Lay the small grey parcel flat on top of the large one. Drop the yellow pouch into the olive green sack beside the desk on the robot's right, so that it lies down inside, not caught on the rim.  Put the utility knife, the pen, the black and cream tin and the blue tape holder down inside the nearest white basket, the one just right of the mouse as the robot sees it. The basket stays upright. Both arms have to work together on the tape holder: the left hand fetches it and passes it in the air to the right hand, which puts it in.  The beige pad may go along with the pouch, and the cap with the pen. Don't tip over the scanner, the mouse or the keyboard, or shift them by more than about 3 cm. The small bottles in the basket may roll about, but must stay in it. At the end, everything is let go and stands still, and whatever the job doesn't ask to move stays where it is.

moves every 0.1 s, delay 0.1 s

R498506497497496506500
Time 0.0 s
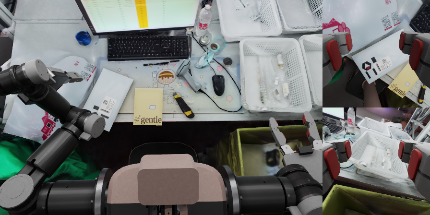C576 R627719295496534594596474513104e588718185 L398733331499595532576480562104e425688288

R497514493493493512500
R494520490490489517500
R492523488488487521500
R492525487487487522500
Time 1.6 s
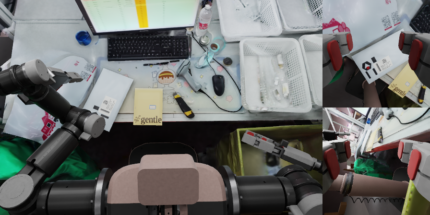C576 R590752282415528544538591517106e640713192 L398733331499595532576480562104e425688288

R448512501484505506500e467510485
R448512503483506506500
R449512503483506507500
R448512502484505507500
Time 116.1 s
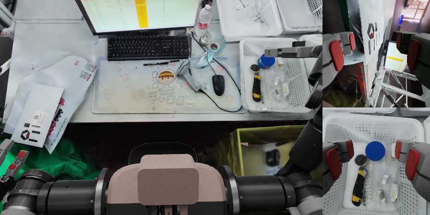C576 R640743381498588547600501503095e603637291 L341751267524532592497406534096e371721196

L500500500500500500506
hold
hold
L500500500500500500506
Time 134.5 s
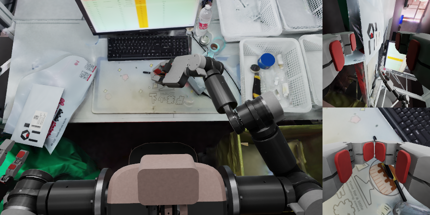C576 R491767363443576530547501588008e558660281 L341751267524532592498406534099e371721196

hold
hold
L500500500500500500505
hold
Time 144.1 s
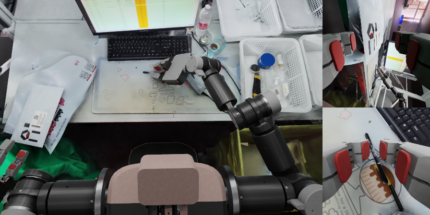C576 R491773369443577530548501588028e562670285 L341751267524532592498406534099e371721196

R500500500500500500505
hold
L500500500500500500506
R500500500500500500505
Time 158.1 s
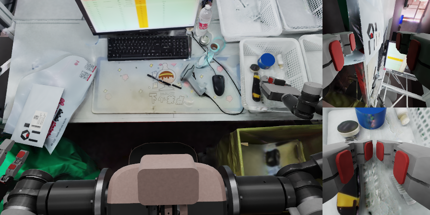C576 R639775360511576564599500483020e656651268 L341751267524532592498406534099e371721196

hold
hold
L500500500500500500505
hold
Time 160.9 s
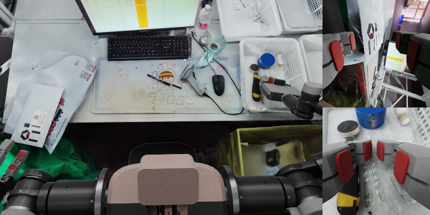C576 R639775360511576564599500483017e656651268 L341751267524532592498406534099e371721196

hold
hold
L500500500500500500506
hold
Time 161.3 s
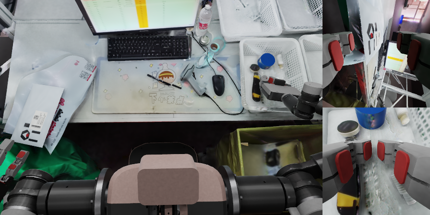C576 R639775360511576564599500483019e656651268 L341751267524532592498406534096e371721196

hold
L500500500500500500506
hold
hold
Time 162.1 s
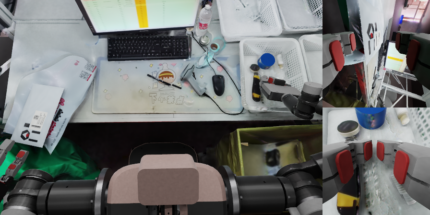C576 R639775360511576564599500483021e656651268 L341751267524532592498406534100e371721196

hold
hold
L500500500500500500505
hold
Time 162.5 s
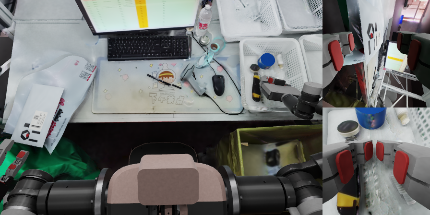C576 R639775360511576564599500483019e656651268 L341751267524532592498406534097e371721196

hold
L500500500500500500505
hold
hold
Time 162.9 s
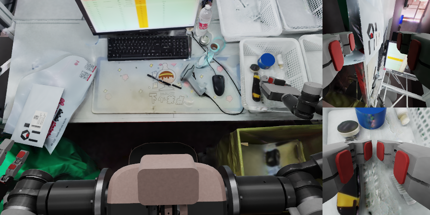C576 R639775360511576564599500483018e656651268 L341751267524532592498406534093e371721196

hold
hold
hold
hold
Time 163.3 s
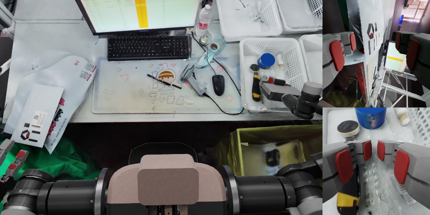C576 R639775360511576564599500483019e656651268 L341751267524532592498406534098e371721196

hold
hold
hold
hold
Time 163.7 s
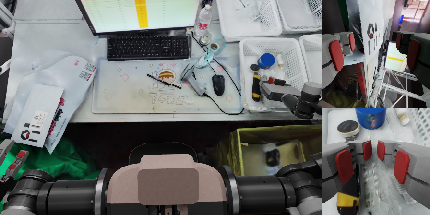C576 R639775360511576564599500483020e656651268 L341751267524532592498406534099e371721196

hold
hold
hold
hold
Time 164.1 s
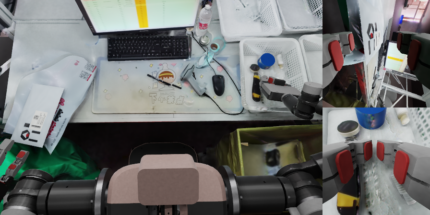C576 R639775360511576564599500483020e656651268 L341751267524532592498406534095e371721196

hold
L500500500500500500505
hold
hold
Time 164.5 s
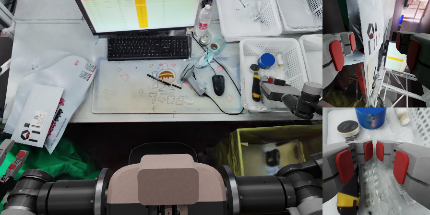C576 R639775360511576564599500483020e655649268 L341751267524532592498406534096e371721196

L500500500500500500506
R500479500496496500500
R496469494491493501500
R505470503496497501500 L500500500500500500506
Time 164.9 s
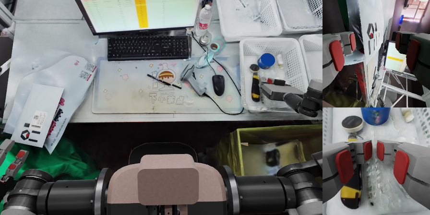C576 R635770357504582558599502490017e645640270 L341751267524532592498406534100e371721196

R513464518502497497500e420457526
R508471503496497498500e404473529
R504463494491493498500 L500500500500500500506
R492455496490488498506
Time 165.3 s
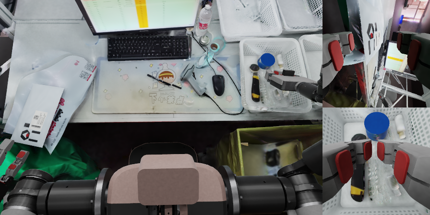C576 R637753359500585552600502497021e611622277 L341751267524532592498406534094e371721196

R481454497491487498507
R466472494494488498511 L500500500500500500506
R454489493496488498513
R449496492497489499512
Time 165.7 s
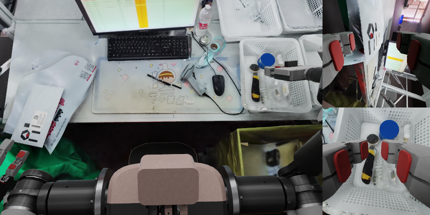C576 R621743356493590544599500515039e594619274 L341751267524532592498406534095e371721196

R449499491498490499512 L500500500500500500506
R448500491498490499513
R448500491497490499513
R449500491497490499512
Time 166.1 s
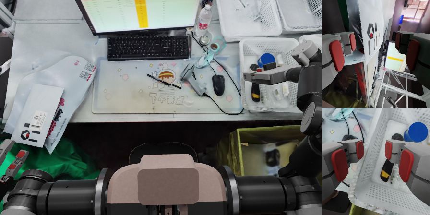C576 R601743352489591539596500528056e584619270 L341751267524532592498406534099e371721196

R448501492498489500510e481500489
R448505492498490500509e482502490
R449508492498491499507
R450513493498492499505
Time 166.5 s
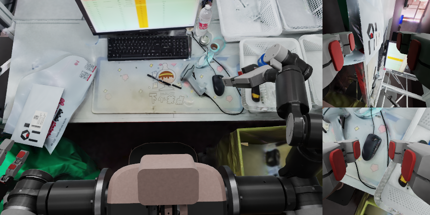C576 R578745348484593534591500542071e574621266 L341751267524532592498406534099e371721196

R451517494498492499500
R452521495498493499500
R453523495499494499500e488511500
R458522494499494499500e494508501
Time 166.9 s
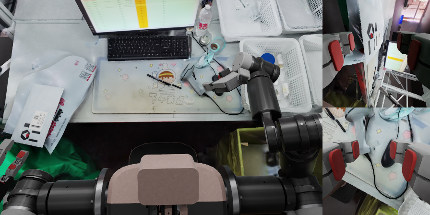C576 R555754345481594530586500552073e565626265 L341751267524532592498406534095e371721196

R461519495499494500500
R479511496499497500500
R496503499
hold
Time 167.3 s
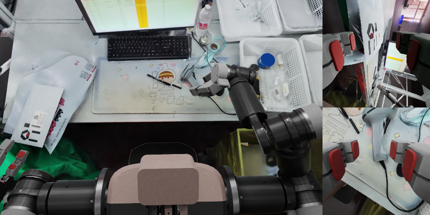C576 R547758343480594528583501555073e563629265 L341751267524532592498406534094e371721196

L500500500500500500505
hold
hold
L500500500500500500506
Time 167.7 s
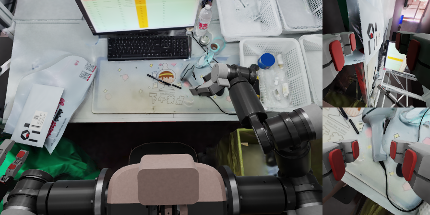C576 R547758344480594529583501555073e563629265 L341751267524532592498406534099e371721196

hold
hold
L500500500500500500506
hold
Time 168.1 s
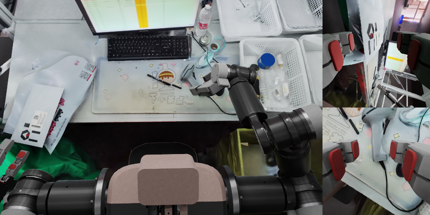C576 R547758344480594529584501555073e563629265 L341751267524532592498406534096e371721196

hold
L500500500500500500506
hold
hold
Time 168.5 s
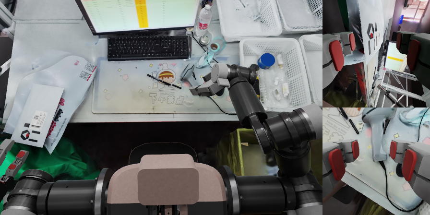C576 R547758344480594529583501555073e563629265 L341751267524532592498406534095e371721196

L500500500500500500506
hold
hold
L500500500500500500505
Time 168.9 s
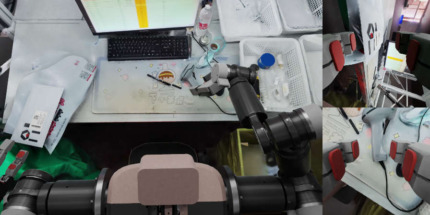C576 R547758344480594529583501555073e563629265 L341751267524532592498406534098e371721196

hold
hold
hold
hold
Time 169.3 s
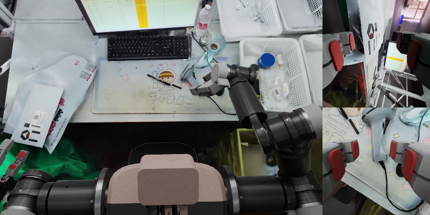C576 R547758344480594529583501555073e563629265 L341751267524532592498406534098e371721196

hold
hold
hold
hold
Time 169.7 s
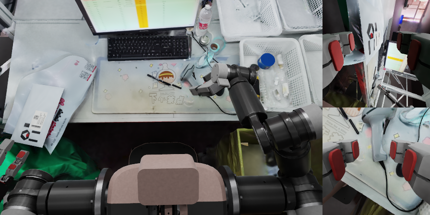C576 R547758344480594529583501555073e563629265 L341751267524532592498406534094e371721196

hold
L500500500500500500505
hold
hold
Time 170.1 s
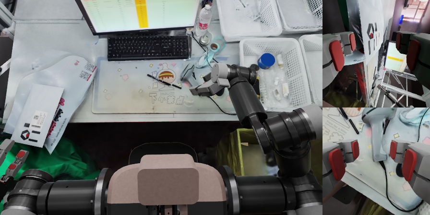C576 R547758344480594529583501555073e563629265 L341751267524532592498406534093e371721196

L500500500500500500506
hold
hold
L500500500500500500506
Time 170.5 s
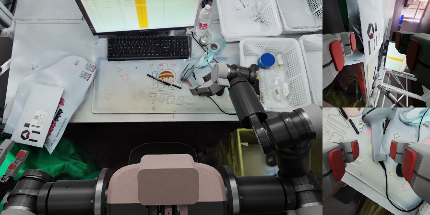C576 R547758344480594529584501555073e563629265 L341751267524532592498406534099e371721196

hold
hold
L500500500500500500507
hold
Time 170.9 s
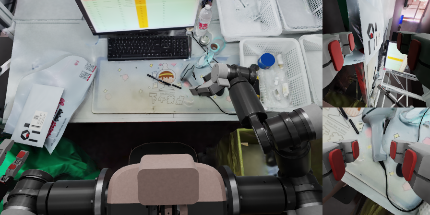C576 R547758344480594529584501555073e563629265 L341751267524532592498406534095e371721196

hold
L500500500500500500506
hold
hold
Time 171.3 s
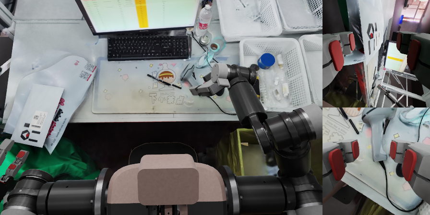C576 R547758344480594529584501555073e563629265 L341751267524532592498406534096e371721196

L500500500500500500505
hold
hold
L500500500500500500505
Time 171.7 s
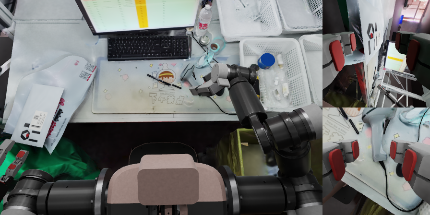C576 R547758344480594529583501555073e563629265 L341751267524532592498406534098e371721196

hold
hold
hold
hold
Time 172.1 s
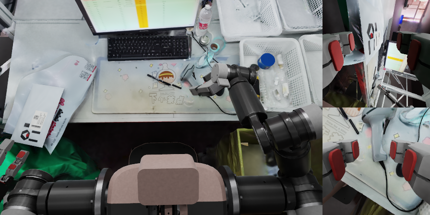C576 R547758344480594529583501555073e563629265 L341751267524532592498406534096e371721196

hold
hold
hold
hold
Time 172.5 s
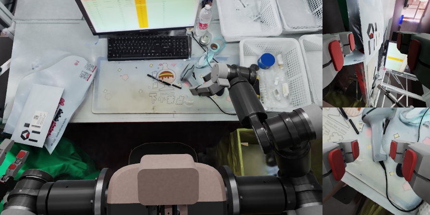C576 R547758344480594529583501555073e563629265 L341751267524532592498406534095e371721196

hold
hold
hold
hold
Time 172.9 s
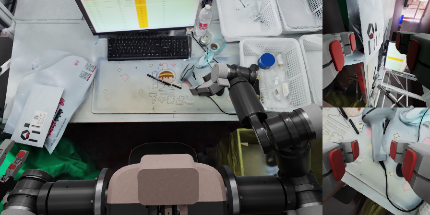C576 R547758344480594529584501555073e563629265 L341751267524532592498406534096e371721196

hold
hold
hold
L500500500500500500505
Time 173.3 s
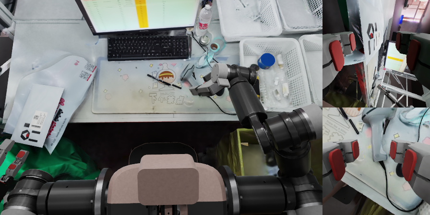C576 R547758344480594529584501555073e563630266 L341751267524532592498406534099e371721196

R499513505500498500492
R497525510500496500492
R497527509499497500495 L500500500500500500506
R497525508500498500500
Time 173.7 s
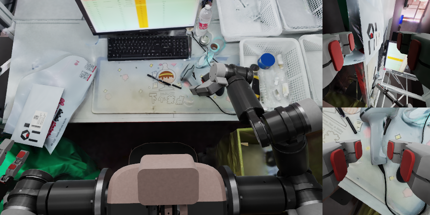C576 R546766347479594527581501558054e563633271 L341751267524532592498406534096e371721196

R497521506e507510514
R497518504e507509512 L500500500500500500506
R497513502
R497509501
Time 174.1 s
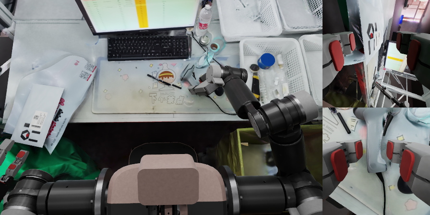C576 R545774349479594528581500559059e565638276 L341751267524532592498406534093e371721196

R499505501499499500479 L500500500500500500506
R500501500499499500481
R500500500500500500484
R500500500501500500492 L500500500500500500506
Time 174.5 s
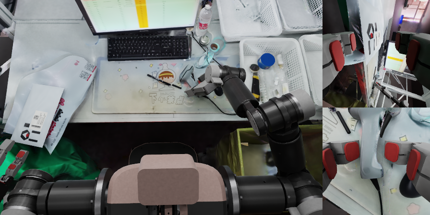C576 R545775349479594527580501559020e565639277 L341751267524532592498406534098e371721196

hold
R500500500500500500505
R497500504 L500500500500500500506
R494500506500500500506
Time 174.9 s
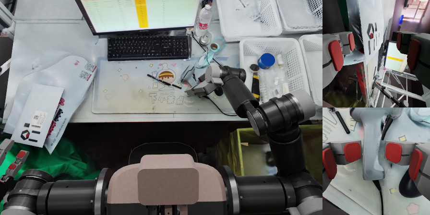C576 R543775351479594528580501559021e564640277 L341751267524532592498406534096e371721196

R493500507
R493501506500500500505
R493500508
R493500507500500500505
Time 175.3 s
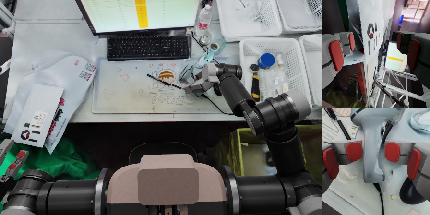C576 R541775353479594527580501559022e563643278 L341750267524532592498406534093e371721196

R495500505
R496499505
R498500503500500500532
R500501500500500500535
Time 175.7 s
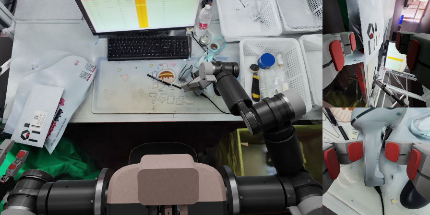C576 R539775355479594527580501559044e563644278 L341751267524532592498406534097e371721196

R500500500501500500510
hold
hold
hold
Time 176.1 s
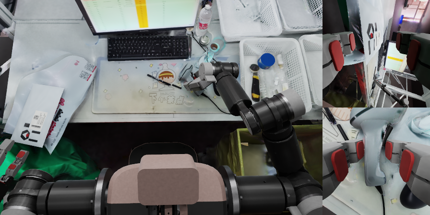C576 R540775355479594527581501559055e563645278 L341751267524532592498406534099e371721196

hold
hold
L500500500500500500505
hold
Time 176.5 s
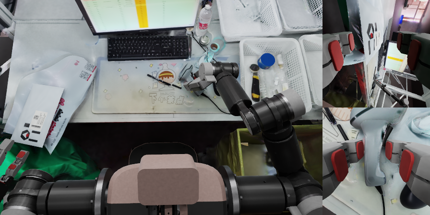C576 R540775355479594527581500559053e563645278 L341751267524532592498406534094e371721196

hold
L500500500500500500506
hold
hold
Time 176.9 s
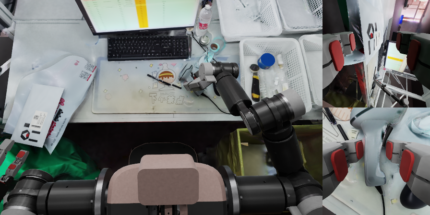C576 R540775355479594528581500559053e562645278 L341750267524532592498406534096e371721196

L500500500500500500506
hold
hold
L500500500500500500506
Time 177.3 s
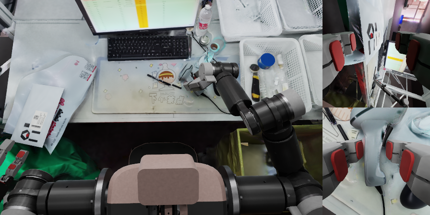C576 R540775355479594528581500559053e562645278 L341750267524532592498406534099e371721196

hold
hold
L500500500500500500506
hold
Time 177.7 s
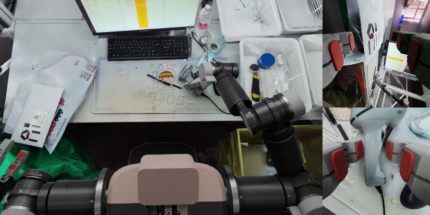C576 R540775355479594528581500559052e562645278 L341750267524532592498406534095e371721196

hold
L500500500500500500505
hold
hold
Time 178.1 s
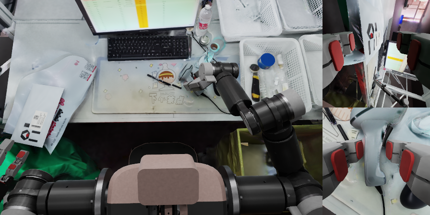C576 R540775355479594528581500559052e562645278 L341750267524532592498406534093e371721196

hold
hold
hold
hold
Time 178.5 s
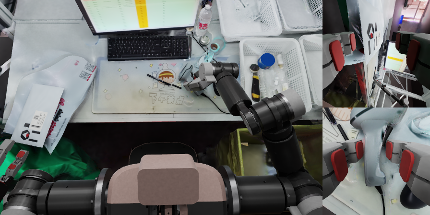C576 R540775355479594528581500559052e562645278 L341750267524532592498406534096e371721196

hold
hold
hold
L500500500500500500505
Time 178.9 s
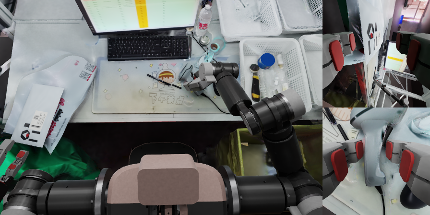C576 R540775355479594528581500559052e562645278 L341750267524532592498406534099e371721196

hold
hold
L500500500500500500505
hold
